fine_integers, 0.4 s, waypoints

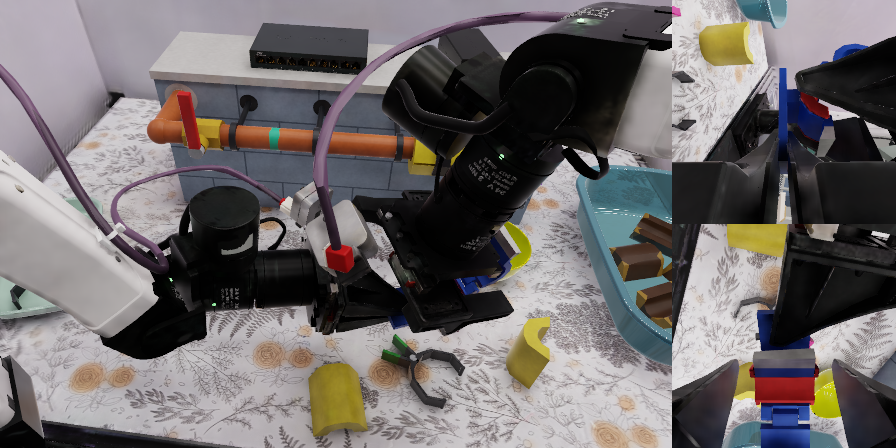R 172 -68 168, -1 32 -95, 88 44 14, 80. L 170 -46 147, 30 -95 -12, -9 -16 98, 6. Camera -113 2 519, 72 5 -69, 11 -99 4
17160,-6788,16788,-15132,-25126,-4105,7954,17017,-4586,14734,16975,1448,3322,592

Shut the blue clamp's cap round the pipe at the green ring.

17599,-7110,22033,-15071,-25111,-4552,8040,16993,-4559,14520,17063,1485,3276,0
